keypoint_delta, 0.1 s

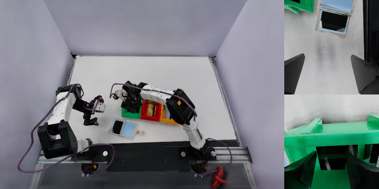R -56 928 458, -36 93 7, 22 1 97, 54. L -237 820 351, 68 74 -3, -5 0 -100, 90. Camera 957, 0 86 52, 100 -1 0

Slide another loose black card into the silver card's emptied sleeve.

R499495500498498507495496498 L500500500500500505500500496
